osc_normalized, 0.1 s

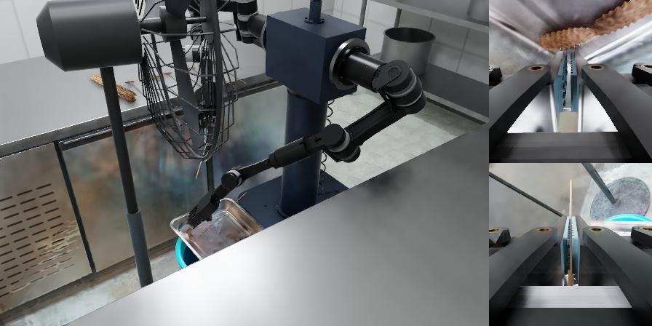R 417 -30 742, 40 68 -61, 31 -73 -61, 1. L 518 -82 349, 52 -38 -77, 62 79 2, 3. Camera 1024 1099 1522, -46 -69 -56, -83 56 0

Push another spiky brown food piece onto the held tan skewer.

[0.000, 0.000, 0.000, 0.000, 0.000, 0.000, 1.00, -0.002, 0.000, -0.001, 0.004, -0.002, -0.004, 0.89]
